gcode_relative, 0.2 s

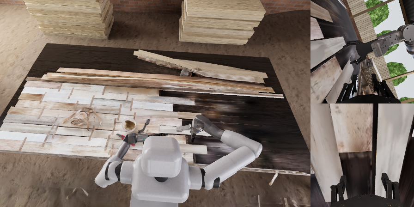R 343 -252 50, 0 -3 -100, 100 1 0, 72. L 317 -41 120, 21 -98 0, -30 -6 95, 30. Camera -95 41 1256, 51 1 -86, 7 -100 2

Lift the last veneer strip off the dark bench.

T1 G91 G1 X-40.6 Y-15.5 Z-1.4 A1.1 B0.2 C-0.4 S72.3
T2 G91 G1 X0.0 Y0.0 Z0.0 A0.0 B0.0 C0.0 S29.9
